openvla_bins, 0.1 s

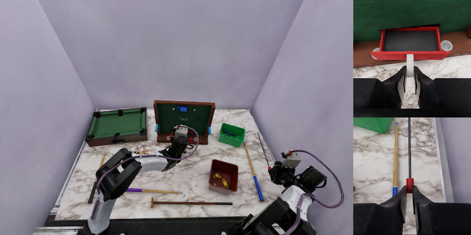R 460 257 778, 3 -28 96, 100 3 -2, 13. L 21 144 929, 16 -40 90, 98 14 -11, 12. Camera 840, 1 -68 -73

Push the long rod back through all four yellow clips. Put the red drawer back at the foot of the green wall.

128 128 128 128 128 128 0 128 127 130 128 125 126 0
